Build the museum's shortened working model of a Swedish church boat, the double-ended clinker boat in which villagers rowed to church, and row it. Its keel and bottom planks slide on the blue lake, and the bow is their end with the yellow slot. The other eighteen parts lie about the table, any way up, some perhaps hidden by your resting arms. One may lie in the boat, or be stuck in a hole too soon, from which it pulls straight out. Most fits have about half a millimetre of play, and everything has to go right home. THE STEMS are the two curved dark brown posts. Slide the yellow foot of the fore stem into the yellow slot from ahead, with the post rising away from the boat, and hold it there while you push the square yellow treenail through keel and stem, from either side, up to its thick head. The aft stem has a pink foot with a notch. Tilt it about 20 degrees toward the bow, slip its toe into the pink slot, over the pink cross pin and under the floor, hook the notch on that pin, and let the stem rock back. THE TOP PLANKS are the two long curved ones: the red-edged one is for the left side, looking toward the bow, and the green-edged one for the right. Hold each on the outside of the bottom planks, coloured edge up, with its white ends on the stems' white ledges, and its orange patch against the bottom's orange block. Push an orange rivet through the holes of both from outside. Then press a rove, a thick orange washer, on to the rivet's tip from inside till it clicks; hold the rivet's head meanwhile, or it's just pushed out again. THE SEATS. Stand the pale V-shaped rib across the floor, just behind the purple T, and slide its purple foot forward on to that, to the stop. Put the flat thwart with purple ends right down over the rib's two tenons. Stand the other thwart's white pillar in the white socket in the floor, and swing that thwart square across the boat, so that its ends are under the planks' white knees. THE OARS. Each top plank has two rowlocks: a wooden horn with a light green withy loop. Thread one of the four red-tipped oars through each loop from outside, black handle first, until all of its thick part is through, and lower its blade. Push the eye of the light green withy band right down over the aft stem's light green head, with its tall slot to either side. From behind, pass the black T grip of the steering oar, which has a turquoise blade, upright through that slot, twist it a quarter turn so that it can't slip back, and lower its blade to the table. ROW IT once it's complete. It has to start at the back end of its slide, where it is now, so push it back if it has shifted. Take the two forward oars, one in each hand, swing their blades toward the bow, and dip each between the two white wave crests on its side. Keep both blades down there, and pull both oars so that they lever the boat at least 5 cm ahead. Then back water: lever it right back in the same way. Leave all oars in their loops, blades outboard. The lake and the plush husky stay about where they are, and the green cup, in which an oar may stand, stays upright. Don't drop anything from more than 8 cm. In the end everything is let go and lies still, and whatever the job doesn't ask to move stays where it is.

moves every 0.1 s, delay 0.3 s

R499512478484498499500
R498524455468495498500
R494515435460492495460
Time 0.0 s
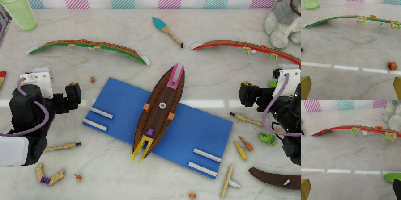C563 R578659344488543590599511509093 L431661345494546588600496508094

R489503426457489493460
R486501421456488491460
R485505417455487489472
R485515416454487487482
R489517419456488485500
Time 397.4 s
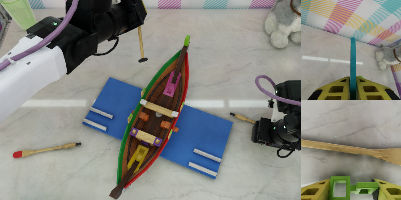C563 R582679309505598520597500476043 L494610366542548577583445489005

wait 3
R502490495498501499490 L502496497495502492496
R504480490496502498490 L504493493490504485496
R500465501502504493490 L504487489484506475496
R496453516509505488490 L500481487480506469496
R484445538516505485490 L497477484477507465496
R476443548519506484490 L497474481476508463496
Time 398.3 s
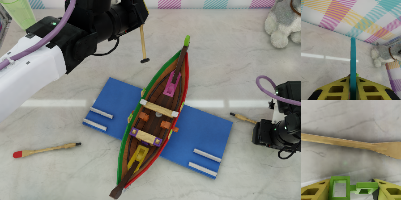C563 R582678307505598517597499476043 L495610365548549573578438490005

R470446555520507485490 L497477479475509463496
R468451556520508486490 L496483479474510464496
R467457556519509487490 L495495481474510468496
R465457557520509489490 L495502483475509472496
R463457559522509490490 L497506487479508477496
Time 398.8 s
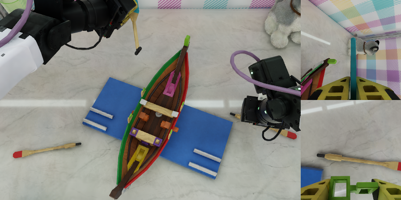C563 R570659321517592536597491477043 L491605362569542558547412508005

R461457560524509492490 L498508490483507482496
R460459561525509493490 L499509494489505488496
R458460562527508495490 L499512498492503493496
R457462563528508498490 L500510500494502496496
R455464563530508500490 L500508501496502497496
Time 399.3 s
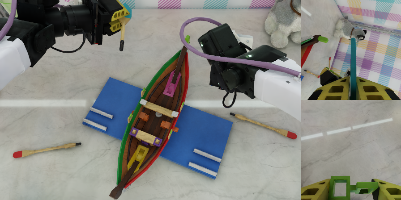C563 R554647341527580553595487472043 L488607359583534544523407530005

R459470557529508502490 L500508501496501498496
R463477550528508504490 L499509501496501499496
R476490534522506503490 L499510501496501500496
R485499522517505503490 L499510501496501500496
R492498514513505502490 L499510502496501500496
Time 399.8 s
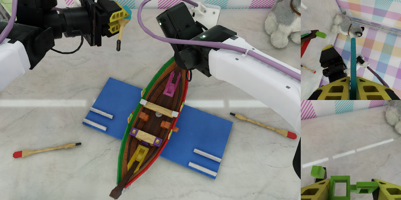C563 R536638363531563571594492466043 L488608358586531541518407533005

R496498510509504501490 L500510502496500500496
R496498508507504500490 L500509501497500500496
R497499506506503500490 L500505500
R497500505505503499490 L500502499
R497501505504503499490
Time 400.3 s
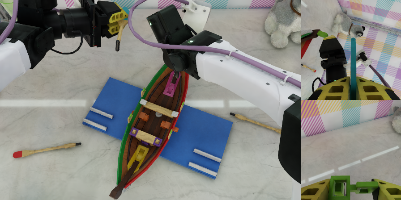C563 R531638370532553579593500463043 L488609358586531540517408535005

R497501504503503499490
R498499503503502500490
R499494503503501501490
R499491503503501502490
R499493502
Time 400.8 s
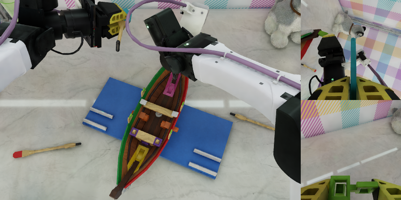C563 R530640371534551579592498461043 L488610358586531540517408535005

R499494501
R499495501
R500496500
R500497500
R500498500
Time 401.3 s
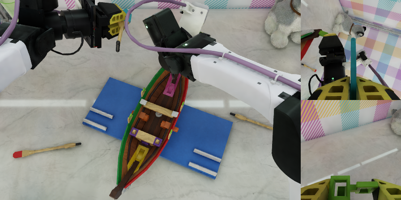C563 R530639371535549580592500460043 L488610358586531540517408536005

R500498500
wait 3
R500502499
R500505500500500501490
R500508499
R501510498
R501511498499500500490
R501511498
R501511498
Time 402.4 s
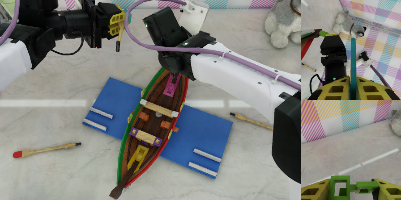C563 R530638372535549580592501460043 L488610358586532540517408536005

R501511498
R501511498
R501511498
R501511498
R501510498
R501508499
R500505500
R499503500
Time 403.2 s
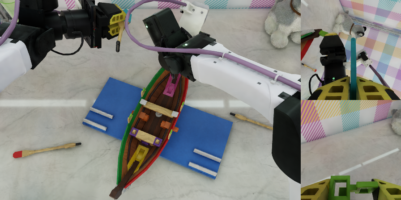C563 R530639372535549580591501460043 L488610358586532540517408536005

R499503500
R499503500
R499503500
R500503500
R500502500
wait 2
